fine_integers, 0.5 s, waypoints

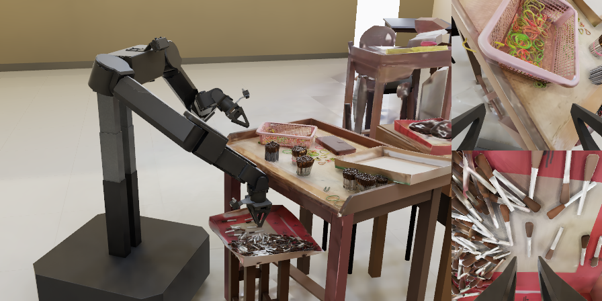R 533 -128 -184, 3 2 -100, -65 76 -1, 23. L 368 224 65, 78 -3 -63, 27 -89 37, 99. Camera 998 -1725 695, -33 88 -34, 94 35 0
53262,-12807,-18380,-10691,29163,101,2342,36770,22375,6465,25777,6080,12146,9903

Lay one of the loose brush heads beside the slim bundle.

53103,-12727,-21792,-10682,29138,94,2301,36770,22374,6465,25777,6080,12146,9887
